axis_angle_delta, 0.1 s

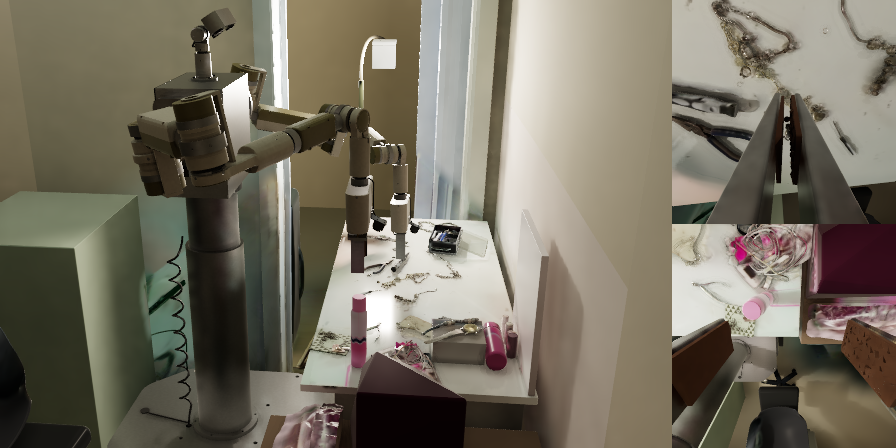R 423 -359 293, 1 0 -100, 0 -100 0, 83. L 506 181 84, 4 -11 -99, -5 -99 11, 4. Camera 523 -1775 890, -10 93 -34, 99 11 0

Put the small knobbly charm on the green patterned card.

right gripper: 8.4
left position: -2.5 -5.9 0.1; rotation: -0.23 -0.24 -0.94 10.6; gripper: 0.1
